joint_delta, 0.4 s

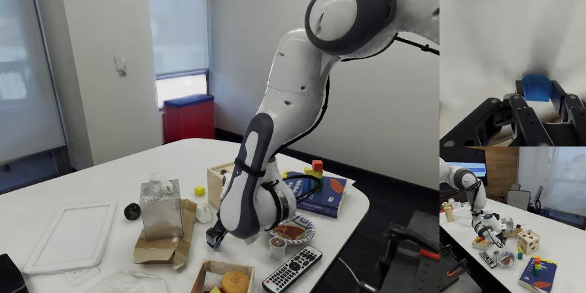R joints -4 62 6 -112 13 200 -18, 626 -4 24, 41 0 -91, -1 100 0, 35. Camera 154 534 599, 60 -71 -36, -77 -64 -2

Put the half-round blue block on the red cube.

R515396462447500396487466
